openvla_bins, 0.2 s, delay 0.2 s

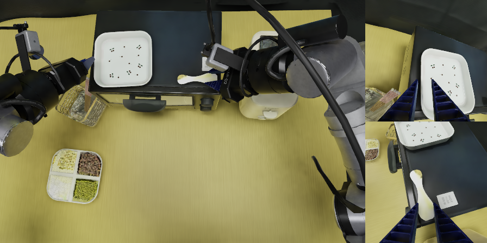R 67 -110 646, -62 -7 78, 28 -95 14, 28. L -237 -154 646, 31 -60 74, 88 -11 -46, 26. Camera 844, -5 -18 -98

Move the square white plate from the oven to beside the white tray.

128 128 128 128 128 128 0 131 124 141 128 128 128 65
